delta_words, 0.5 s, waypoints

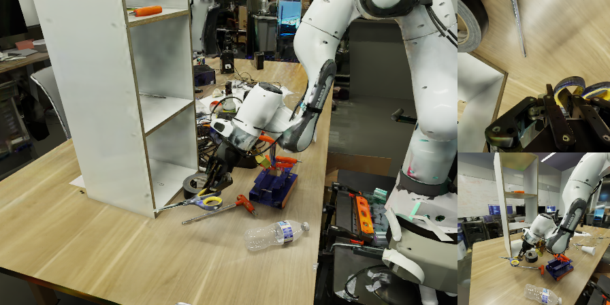R -63 561 759, -50 86 -14, 36 6 -93, 11. Camera 726, 0 50 87, 100 0 0

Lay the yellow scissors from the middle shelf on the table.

R left 47 down 90 near 18 tipnear 5 ccw 9 tipleft 1 close 11
